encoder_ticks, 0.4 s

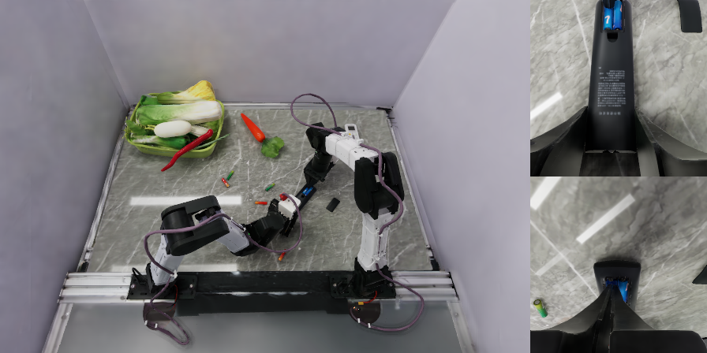R joints 16 118 87 -58 3 56, 354 -175 33, 5 -3 -100, -63 -77 -1, 4. L joints -67 116 42 50 -26 -10, 240 -88 18, 73 -59 -34, -63 -78 0, 47. Camera -181 20 953, 52 -3 -85, -1 -100 2
2234,3394,3041,1391,2076,2687,4,1282,3362,2529,2620,1747,1933,47

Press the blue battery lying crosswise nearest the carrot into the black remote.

2240,3382,3077,1333,2078,2695,3,1282,3362,2529,2620,1747,1933,2
